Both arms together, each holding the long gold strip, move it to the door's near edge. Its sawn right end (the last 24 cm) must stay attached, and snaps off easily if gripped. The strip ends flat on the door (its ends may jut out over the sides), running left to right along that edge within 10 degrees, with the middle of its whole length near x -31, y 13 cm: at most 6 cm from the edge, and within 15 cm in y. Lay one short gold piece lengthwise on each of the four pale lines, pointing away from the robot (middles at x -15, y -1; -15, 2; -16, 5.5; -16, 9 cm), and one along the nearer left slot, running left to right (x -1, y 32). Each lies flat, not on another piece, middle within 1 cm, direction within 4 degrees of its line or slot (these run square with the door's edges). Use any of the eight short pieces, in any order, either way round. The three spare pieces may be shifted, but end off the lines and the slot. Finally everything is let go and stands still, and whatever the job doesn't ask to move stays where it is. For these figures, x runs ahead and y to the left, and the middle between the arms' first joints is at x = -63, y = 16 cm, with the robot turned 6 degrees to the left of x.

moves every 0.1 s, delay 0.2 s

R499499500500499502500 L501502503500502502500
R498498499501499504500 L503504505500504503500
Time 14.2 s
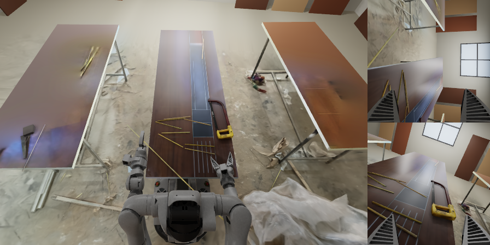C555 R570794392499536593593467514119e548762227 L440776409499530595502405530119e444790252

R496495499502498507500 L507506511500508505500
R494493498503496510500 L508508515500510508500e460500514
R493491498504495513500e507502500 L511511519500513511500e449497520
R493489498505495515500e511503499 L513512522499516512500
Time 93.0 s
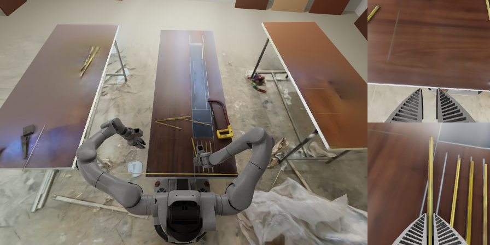C555 R535837401493592538598499521008e606704361 L436829424541591502506499400025e394706348

R505506488500508500492e486499509
R503503493500504500492
R502504495500503500492
R502506496
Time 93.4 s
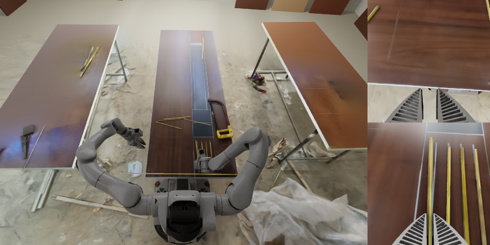C555 R537839396497592539599499510008e604706363 L436829424541591502506499400025e394706348

R502506496499502500492e488496507
R502504498e486492507
R501501502
R501502503
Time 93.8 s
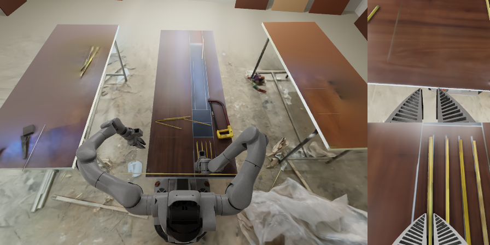C555 R538842393498593537600500507008e602707365 L436829424541591502506499400025e394706348

R501502502
R500503502e491498505
R500502502e490496505
R501501503
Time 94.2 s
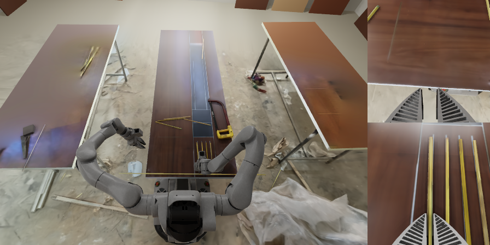C555 R538843393498593537600499507008e599706366 L436829424541591502506499400025e394706348

R501499503
R501499503
R501499502
R501499502
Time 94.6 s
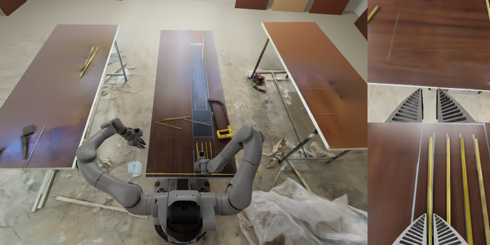C555 R538844394498593538600499508008e597705367 L436829424541591502506499400025e394706348

R501499502
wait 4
R500499501501502500492
R500498501501504500492
R499500498
R499501498
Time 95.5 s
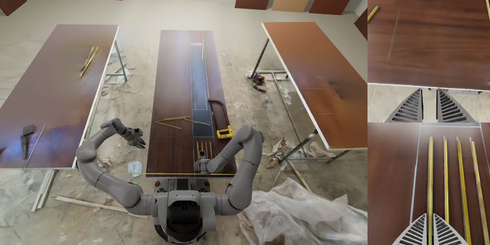C555 R539843395499592539600499505008e597705367 L436829424541591502506499400025e394706348

R499501498499500500515e493496503
R499500499500500500515e493496503
R499498502501500500513
hold
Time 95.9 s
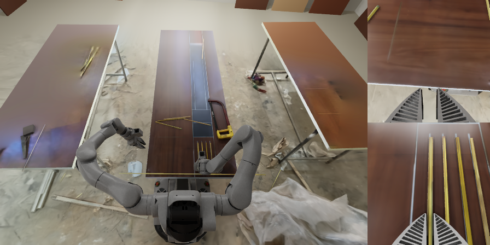C555 R538844394499592538600500503014e596705368 L436829424541591502506499400025e394706348

R500501498
R500501498
hold
R499495501
R498489504500499500500
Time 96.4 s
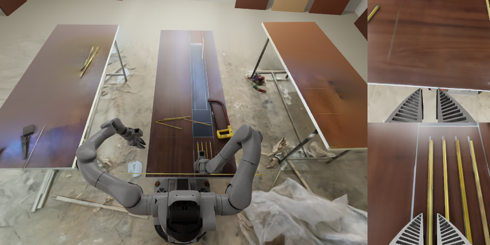C555 R538843395499592539600499503021e595704368 L436829424541591502506499400025e394706348

R490486517502494500500
R485488526503490500500
R489492521503493500500
R489494522503492500506
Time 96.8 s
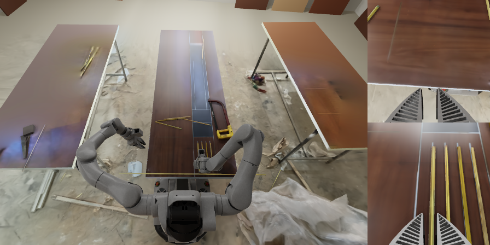C555 R537840399498592540600500507021e595701367 L436829424541591502506499400025e394706348

R484495527503490500506
R484495533504489499500
R484496533504489500500
R483497533503488500500
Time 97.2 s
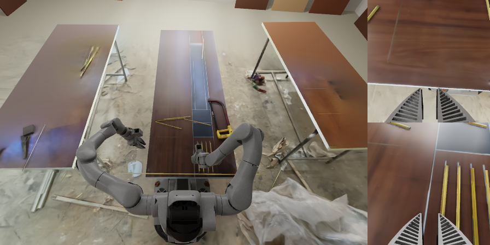C555 R531837409492589544598500518025e594698367 L436829424541591502506499400025e394706348

R485498532503489500500
R486498533504489500500
R486500532504489500500
R487501530503489500500
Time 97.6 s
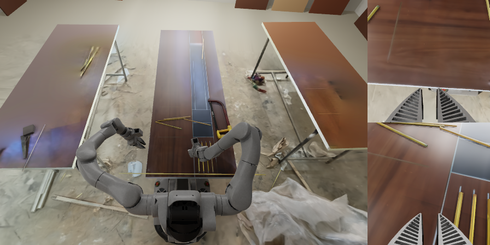C555 R523835423484586548595500532025e591697368 L436829424541591502506499400025e394706348

R487503530502489500500e500510503
R487503531503489500500e501513503
R487503530503490501500
R486503530502490501500
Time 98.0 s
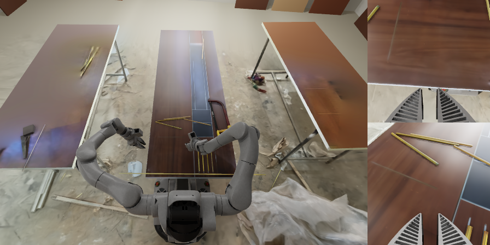C555 R516834437475583550589499546025e589699369 L436829424541591502506499400025e394706348

R486504531502489500500
R486504530503489500500
R486505530503489501500e496521506
R486507530502489501500e496525506
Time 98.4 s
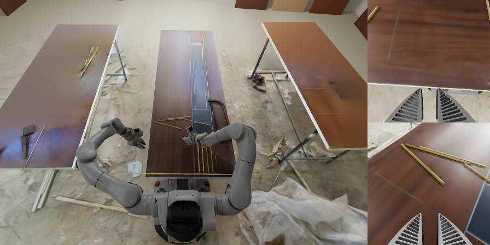C555 R509834450466580549581499558025e588704371 L436829424541591502506499400025e394706348

R488507530502490501500
R488508530502490501500
R487509528502490502500
R489509525501492501500
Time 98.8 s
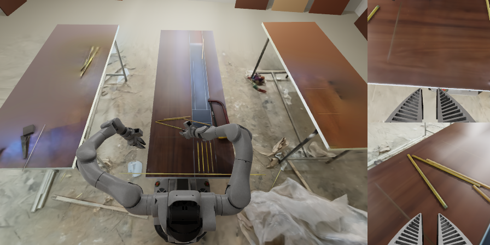C555 R502834463456576547572498570025e585712373 L436829424541591502506499400025e394706348

R493509517500494500500
R493508513500495500500
R495508511500496500500
R496508509500496500500
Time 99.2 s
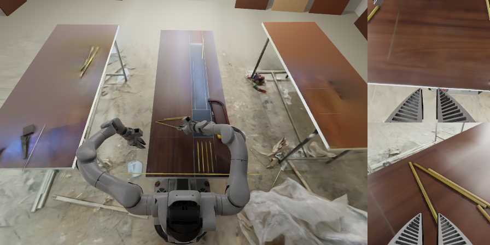C555 R497835473449574544564498577025e580722375 L436829424541591502506499400025e394706348

R497508507500497500500
R497507505500498500500
R498506503
R500506502499499499500
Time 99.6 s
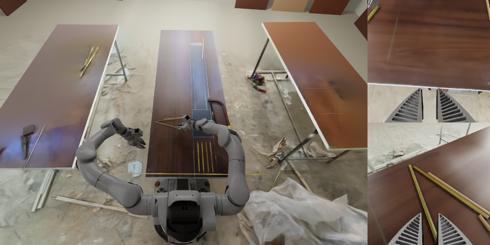C555 R495837477445572543560498580025e577729375 L436829424541591502506499400025e394706348

R500507501499498499500
R500508501
R500508501
R500508501499499499500
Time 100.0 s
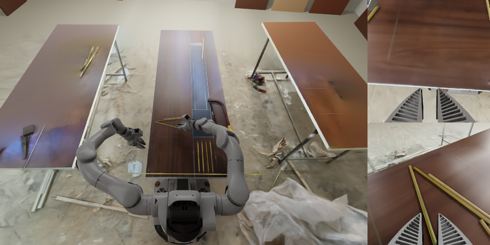C555 R494838479444572542558498581025e575733375 L436829424541591502506499400025e394706348

R501505500
R502505498
R502504498
R502503498
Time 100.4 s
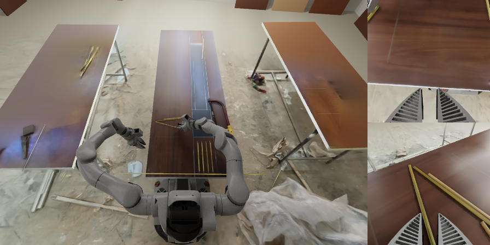C555 R493839480444572541557498582025e574736374 L436829424541591502506499400025e394706348

R502503498
R502503498
R501501499
hold
hold
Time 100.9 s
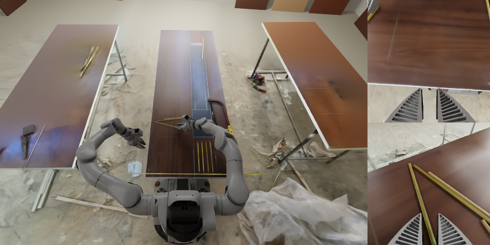C555 R494840480444572541557498582025e574736374 L436829424541591502506499400025e394706348

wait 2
R499501500
R498502500
R497504500
R497506499
R498505499
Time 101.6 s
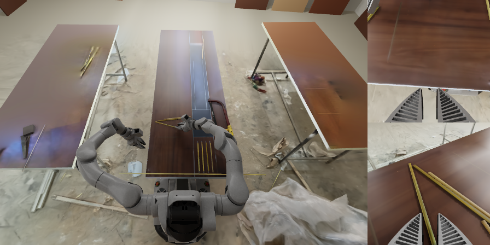C555 R493840480444572541557498582025e573736374 L436829424541591502506499400025e394706348

R500505499
R500506499
R500506499500500501493
R500505498500500501493
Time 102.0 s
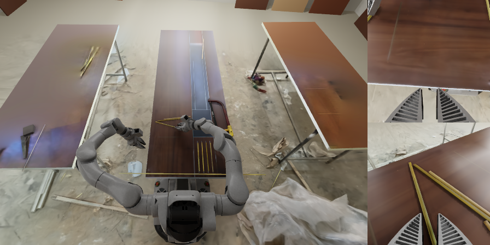C555 R493841480444572541557498582025e573738374 L436829424541591502506499400025e394706348

R500503499500500500495
hold
hold
hold
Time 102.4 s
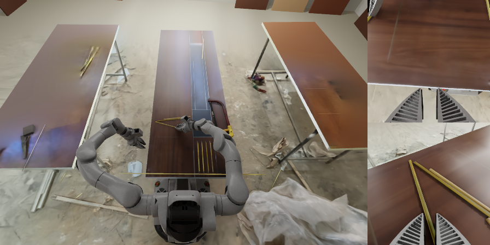C555 R493843479444573540557498582018e572739374 L436829424541591502506499400025e394706348

hold
hold
R500501501
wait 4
R500501500500500500481
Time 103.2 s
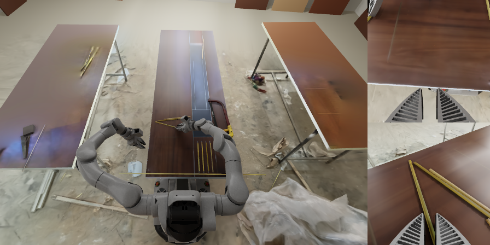C555 R493843479444572541557498582018e572740374 L436829424541591502506499400025e394706348

R500501500500500500481
R500501500500500500492
R500501500500500500492
R500501499500500500492
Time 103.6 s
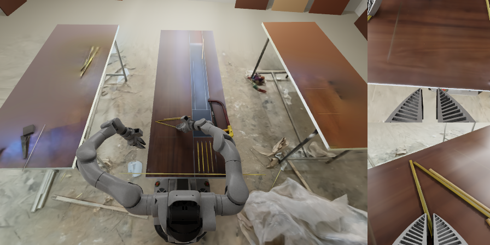C555 R493843480444572541557498582008e572740374 L436829424541591502506499400025e394706348

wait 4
R500495499
R500489499
R502479495500498500492
R505471492501495500492
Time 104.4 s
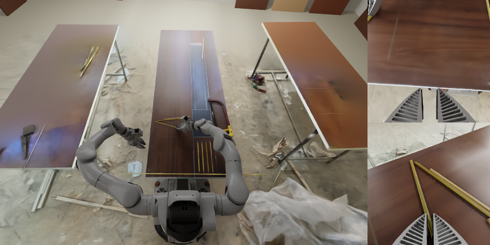C555 R492842479444573540557498582008e573738374 L436829424541591502506499400025e394706348

R510474483502490501492
R512481475502487501492
R510489481501490501492
R508494481501490501492
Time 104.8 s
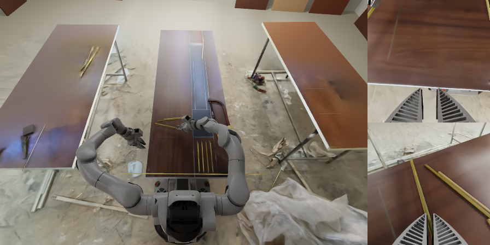C555 R495836472441573534548498587008e578729375 L436829424541591502506499400025e394706348

R510499477501489501492
R509500479501490501492e516504495
R506502485501492501492e513509495
R505507488500495501492
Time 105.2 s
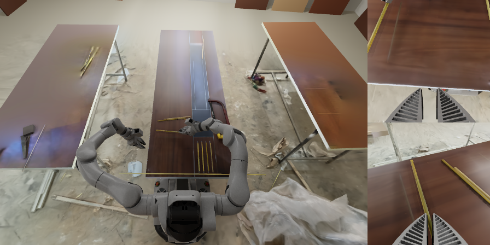C555 R499835462437573525535498594008e584726374 L436829424541591502506499400025e394706348

R504508490500496501492
R502504493501496501492
R502505496
R501505498
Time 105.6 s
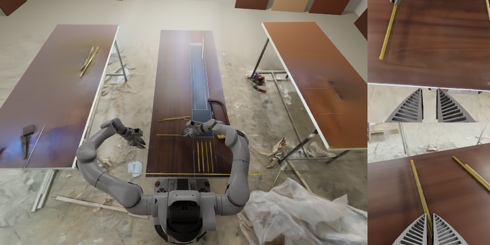C555 R500838457434573520527498596008e587729373 L436829424541591502506499400025e394706348

R501505499
R501504500500499501492e502511498
R500503501e502511498
R502504501
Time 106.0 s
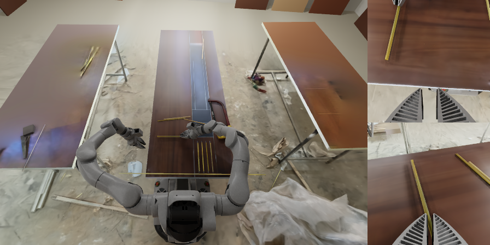C555 R501840455434572519526498597008e587731372 L436829424541591502506499400025e394706348

R503505500
R502504500
R501503500
R500503500
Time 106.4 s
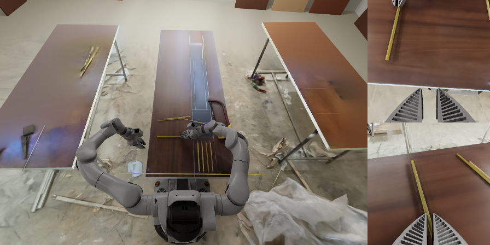C555 R501841456433572519525497597008e587734372 L436829424541591502506499400025e394706348

hold
hold
hold
hold
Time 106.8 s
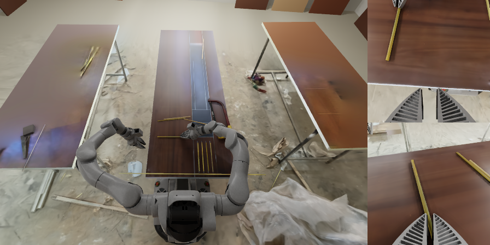C555 R501842456433572519525498597008e587735372 L436829424541591502506499400025e394706348

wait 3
R501500500500500499519
R500500500500500500519
R500499500500500500517
hold
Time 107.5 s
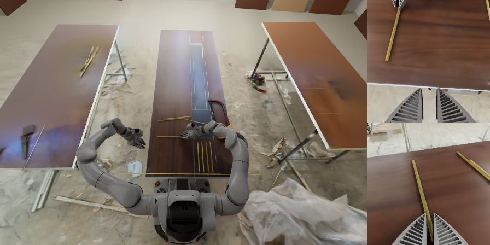C555 R501842456433572519525498597016e587735372 L436829424541591502506499400025e394706348

hold
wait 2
R500496501
R500493501
R503485500
